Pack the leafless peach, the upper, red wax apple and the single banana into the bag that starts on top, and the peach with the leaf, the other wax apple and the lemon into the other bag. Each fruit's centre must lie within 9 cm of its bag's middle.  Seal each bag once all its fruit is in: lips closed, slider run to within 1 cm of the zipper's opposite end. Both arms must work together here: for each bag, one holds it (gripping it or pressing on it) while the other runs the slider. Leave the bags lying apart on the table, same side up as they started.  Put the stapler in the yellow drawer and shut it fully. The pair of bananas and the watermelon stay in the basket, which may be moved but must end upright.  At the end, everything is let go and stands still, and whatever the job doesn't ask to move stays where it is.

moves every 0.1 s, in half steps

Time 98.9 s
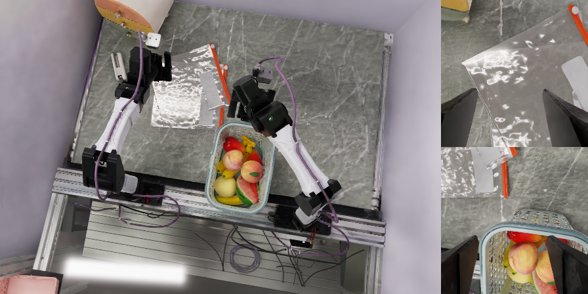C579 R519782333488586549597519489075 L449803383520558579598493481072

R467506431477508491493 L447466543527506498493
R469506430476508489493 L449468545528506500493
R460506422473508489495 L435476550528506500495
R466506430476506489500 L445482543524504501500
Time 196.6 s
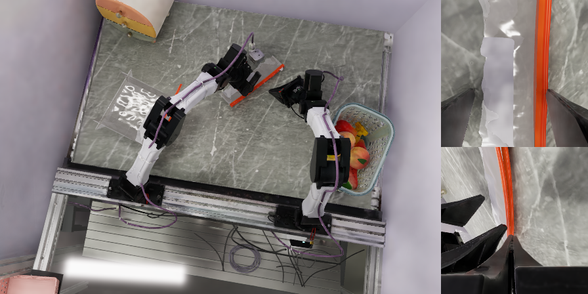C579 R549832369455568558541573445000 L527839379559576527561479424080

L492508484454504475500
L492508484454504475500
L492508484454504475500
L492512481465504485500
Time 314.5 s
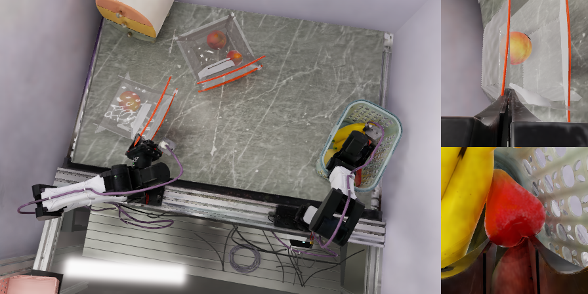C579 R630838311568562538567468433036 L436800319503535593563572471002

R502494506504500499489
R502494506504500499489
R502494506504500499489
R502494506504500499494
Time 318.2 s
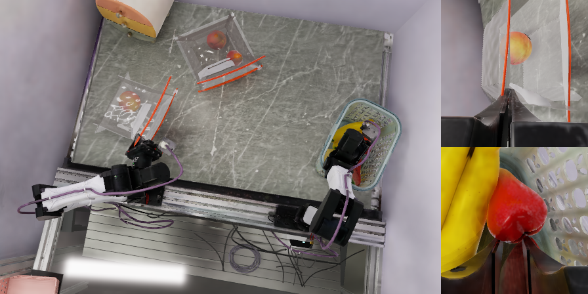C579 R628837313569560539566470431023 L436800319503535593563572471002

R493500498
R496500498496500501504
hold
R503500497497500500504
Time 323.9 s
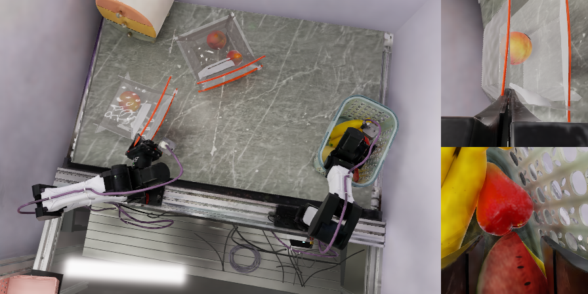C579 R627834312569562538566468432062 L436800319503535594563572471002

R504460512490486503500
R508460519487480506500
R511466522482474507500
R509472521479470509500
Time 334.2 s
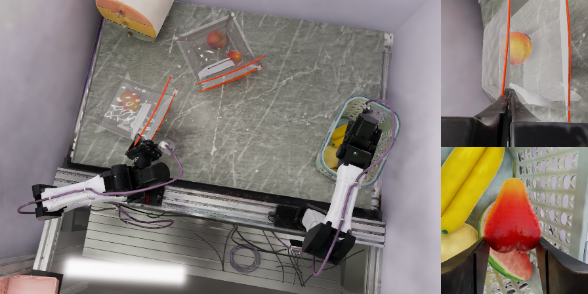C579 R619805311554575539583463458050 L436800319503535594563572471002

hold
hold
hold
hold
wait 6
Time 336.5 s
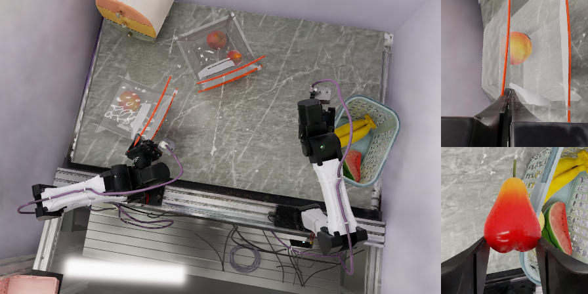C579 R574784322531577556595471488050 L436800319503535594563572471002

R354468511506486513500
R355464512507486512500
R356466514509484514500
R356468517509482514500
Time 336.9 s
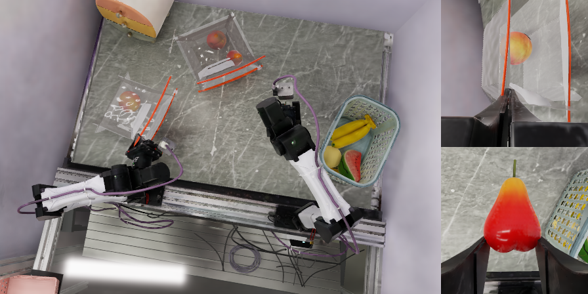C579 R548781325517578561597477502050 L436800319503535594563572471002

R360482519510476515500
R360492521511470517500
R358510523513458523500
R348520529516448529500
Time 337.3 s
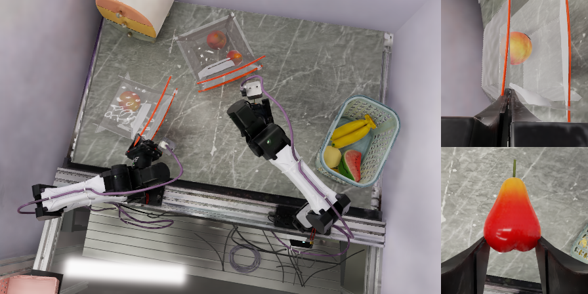C579 R527783328501576565597483518050 L436800319503535594563572471002

R342540528515436531500
R337558528514426530500
R331566530515418534500
R322562532518414537500
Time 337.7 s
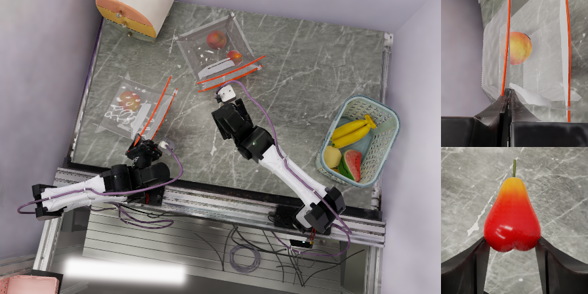C579 R507797331473573562588492547050 L436800319503535594563572471002

R316554531520410540500
R312546529523408541500
R311542525524406542500
R313540521524406542500
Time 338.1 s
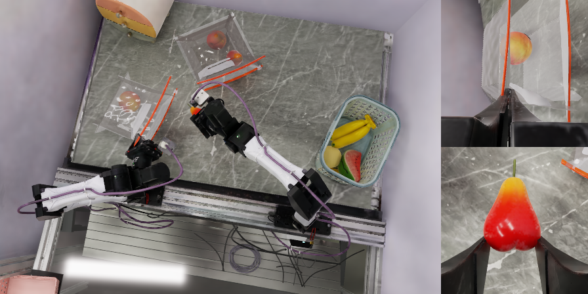C579 R484812336442565548564501577050 L436800319503535594563572471002

R364514510521430535500
R409482502517452527500
R444442501517472525500
R460426504516482523500
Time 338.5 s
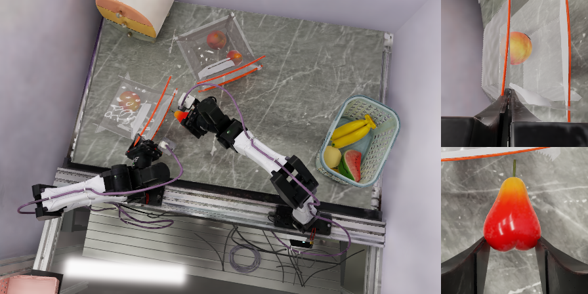C579 R474820336428560536547503588050 L436800319503535594563572471002

R468436502512486518500
R476442502510490515500
R476444502509490514500
R480448504507494512500
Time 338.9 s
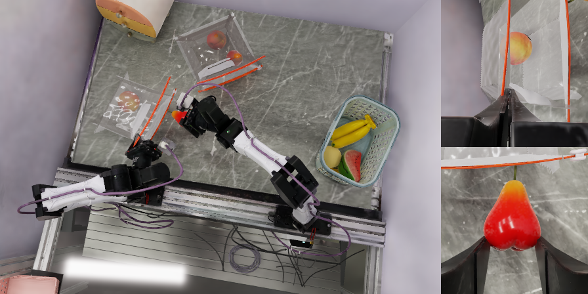C579 R472817337425556535544502590050 L436800319502535594563572471002

R486458501506496511500
R494474499505498506500
R502490499
R506504498
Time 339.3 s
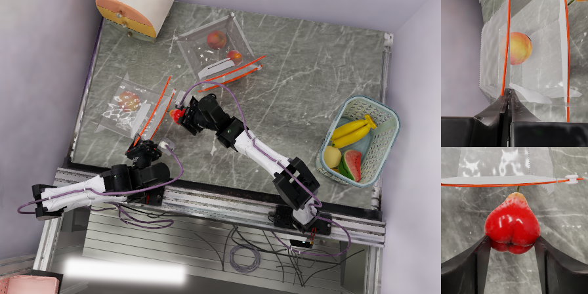C579 R469811337421550535541501591049 L436800319502535594563572471002

R507512499496502495500
R507514499496504495507
R507516499496502495500
R507514499496502495500
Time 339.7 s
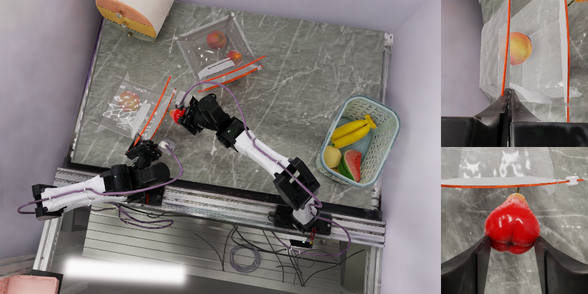C579 R469810337421550535541501591048 L436800319502535594563572471002

R507514499496502495500
R507514499496502495500
R506512498
R504510499
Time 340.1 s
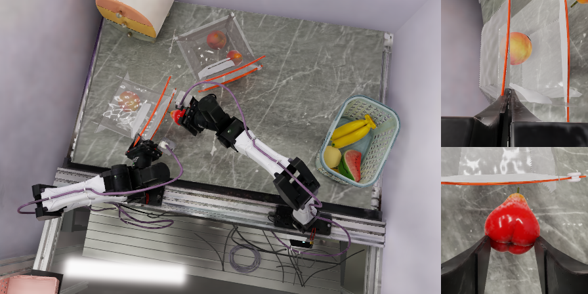C579 R470811337422552534541502591048 L436800319502535594563572471002

R503508500
R501506502
R501506502
R501506502
R501504502
R501504502
R501504502
R501504502
R500504500
R501504502
R501504502
R501504502
R480498511502500506500
R459492523506500511500
R440486534507500515500
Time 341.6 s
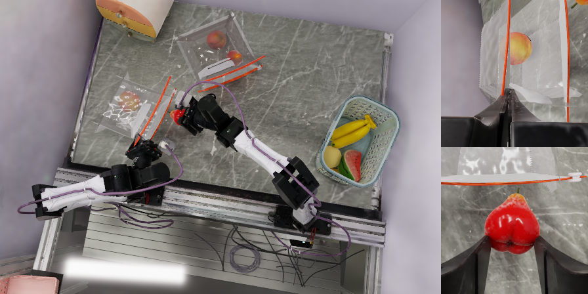C579 R469812338421552534541502591048 L436800319502535594563572471002

R423476542509498521500
R419476537509498521500
R420480532508498519500
R426492527507498515500
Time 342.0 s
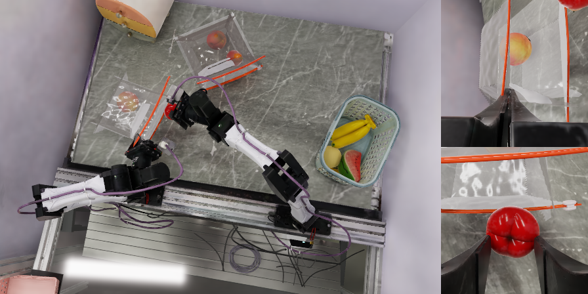C579 R460812343419547535541502591047 L435800319501535594562573472002

R429504524504498512507
R440518521505500509500 L506498501
R448534519 L508498501501502494499
R457546517 L508498501501502494499
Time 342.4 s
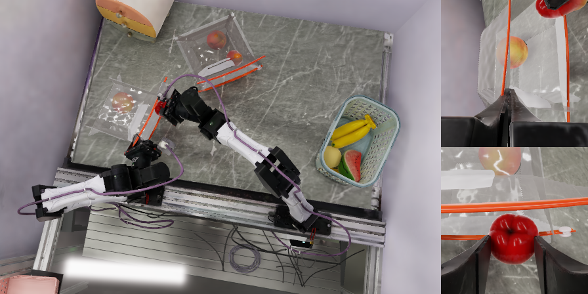C579 R451811346415540535539501592047 L435800319501537593561573470002

R463552518 L507496502501500494499
R479550515496504495500 L504494502503498495499
R491546508494504492500 L500494503
R500540503492504494500 L494492502
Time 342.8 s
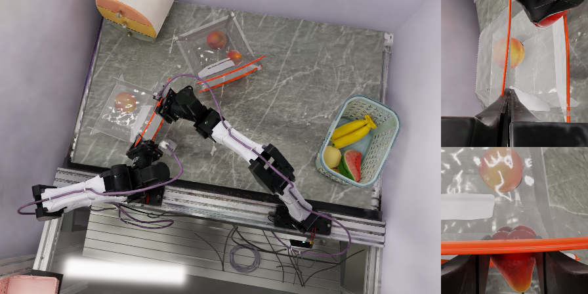C579 R447813348415538536539500592047 L437801319504537593563571469002

R502538499492504494500 L491494502
R500540497491502492522 L490494500503496503499
R500538497491502492522 L488494502504496505499
R500536497492502494516 L488494502504496505499
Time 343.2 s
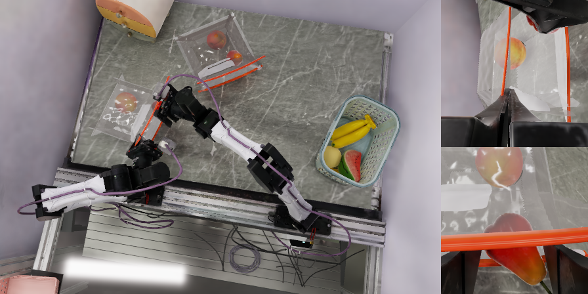C579 R448818348417542536540501592068 L437800319503536593565570471002

R499512498 L492498499
R494482499 L494502499
R494472499504500505500 L494502499
R494472499504500505500 L494502499498502507499
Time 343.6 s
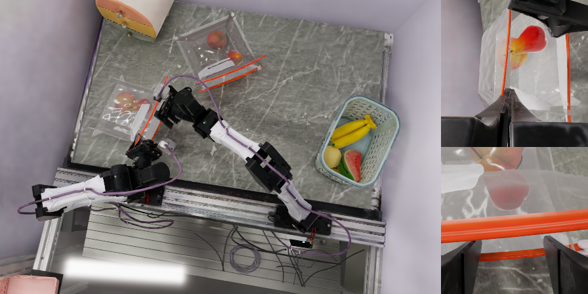C579 R448821348418545536541503591068 L436800319502535594565571472002

R494474499504500505500 L496502498
R494476499504498505500 L497502497
R496476501504498505500
R497478503504498505500
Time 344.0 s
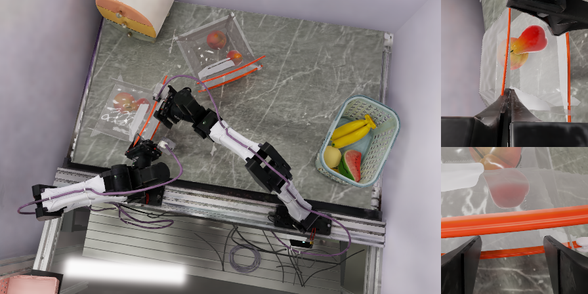C579 R448820347418544536541503591068 L435800319501535594564572472002

R510468497
R522460489
R539448484
R555448479 L504502499
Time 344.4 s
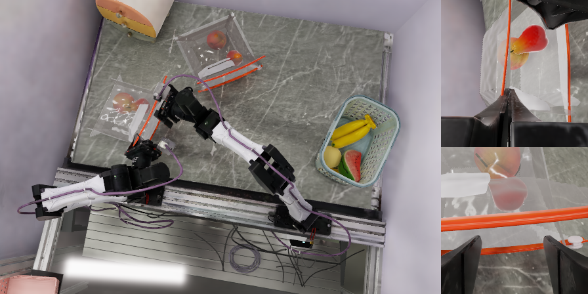C579 R449813346417541537541502591068 L435800319501535594563573472002

R549474484 L504502499
R538504492 L503502500
R526530497495500494500 L503502500
R523546499492500491500 L503502500
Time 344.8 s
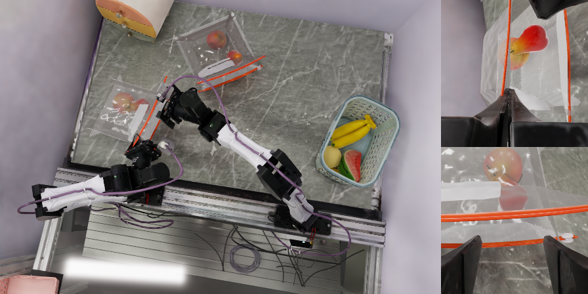C579 R451807344416539537541501591068 L435800319501535594562573472002

R523546499492500491500 L504502499
R518534500495500494500 L506502501
R513522503 L506502501
R507512502
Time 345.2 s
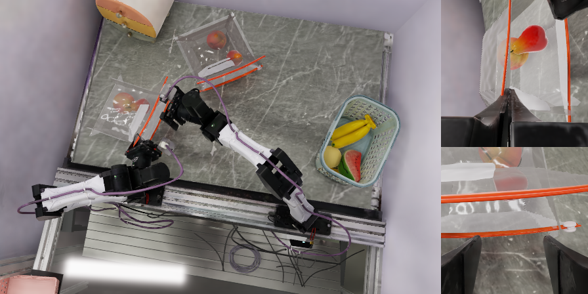C579 R454811344417542536541503591068 L435800319502536593562573471002

hold
hold
hold
R522488489
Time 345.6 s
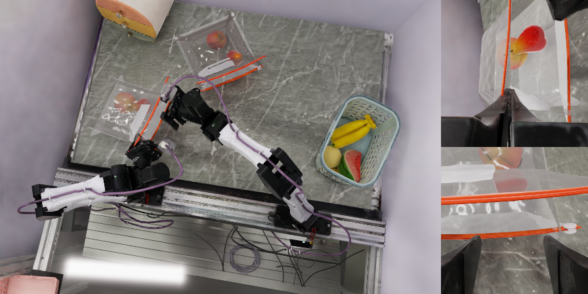C579 R454812344417543536541503591068 L436800319503536593563572470002

R546478480
R574470468
R586448466505500503500
R610434470500516500500
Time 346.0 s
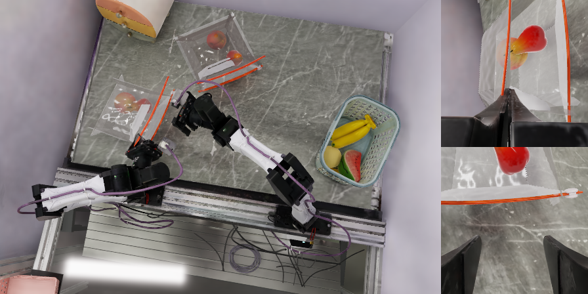C579 R466811338419546535542504591068 L436800319503536593563572470002

R625434473492530494500
R641444473483542485500
R653458473475552479500
R662478471469560474500
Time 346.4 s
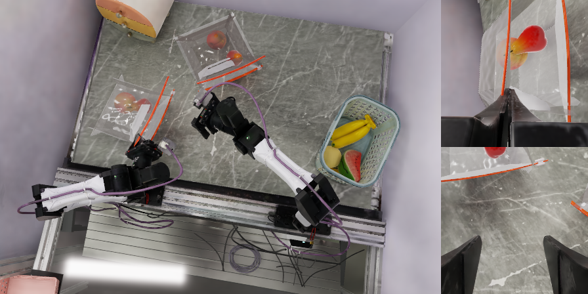C579 R486798334426549546555505583068 L436800319503536593563572471002

R668494469463562471500
R673502465459564469505
R676504462458564470505
R676498460459564469505
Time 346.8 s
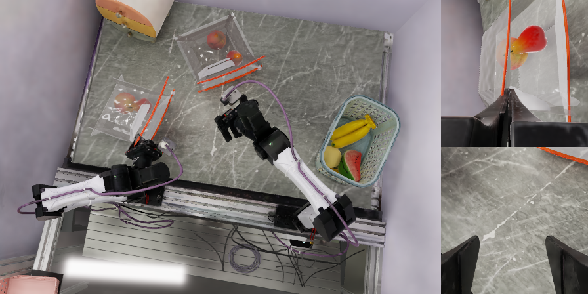C579 R510794330447565555576508564073 L436800319503536593563572470002

R675484458460564470500
R672472461464564472500
R672468461467564473500
R674478454466564471500
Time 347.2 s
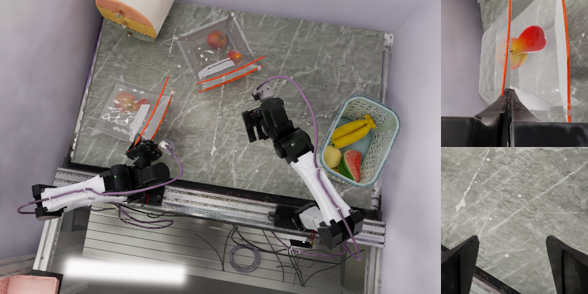C579 R534790326472578556592506538074 L436800319503536593563572470002

R673486449466562471500
R674492448465562469505
R673494446466560471505
R672494445466560471500
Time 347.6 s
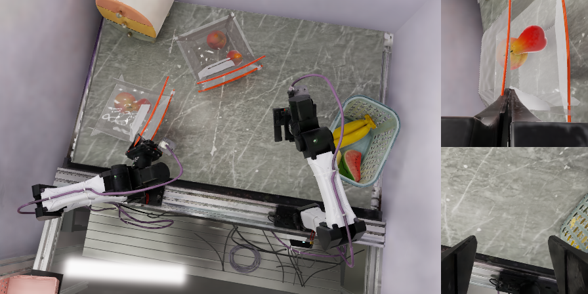C579 R560789321497588548600499509078 L436800319503536593563572470002

R670494446466560471500
R668494446465558469500
R667496449465556469500
R666502450462552469500
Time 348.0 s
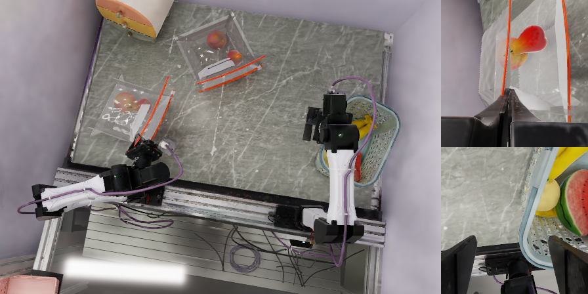C579 R585788315519592533597488478078 L436800319503536593563572470002

R667502449461552468500
R667498451461550468505
R667494451461550468505
R617492464470532476500
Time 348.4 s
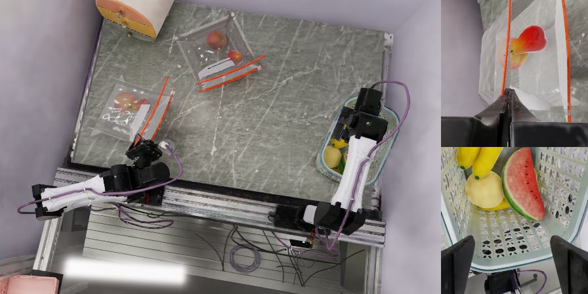C579 R610789309535593511585473454083 L436800319503536593563572470002

R568492473478516482500
R523490481483504488500
R510488487488500492500
R510488490488500492500
